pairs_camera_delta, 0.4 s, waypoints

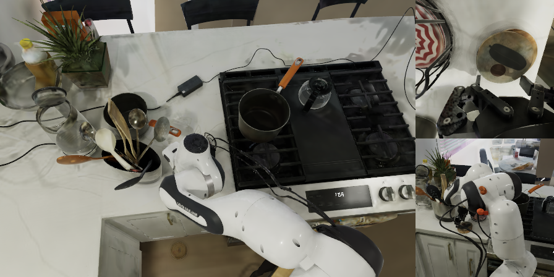R -109 174 1047, -22 47 86, -2 88 -48, 81. Camera 1031, 0 -46 -89

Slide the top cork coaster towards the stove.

position x=+29 y=+5 z=+0 rotation rx=+1.3 ry=-0.1 rz=-0.4 grip=+1
